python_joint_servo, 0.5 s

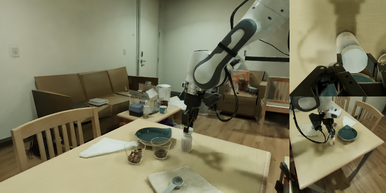R joints 6 8 -13 -138 6 151 -8, 516 -61 107, 9 0 -100, 3 100 1, 44. Camera 216 754 459, 54 -81 -24, -83 -56 2
arm.servo_j([0.103, 0.142, -0.219, -2.405, 0.099, 2.629, -0.144])
arm.gripper.move(0.044)

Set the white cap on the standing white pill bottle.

arm.servo_j([0.113, 0.110, -0.222, -2.448, 0.047, 2.684, -0.086])
arm.gripper.move(0.026)
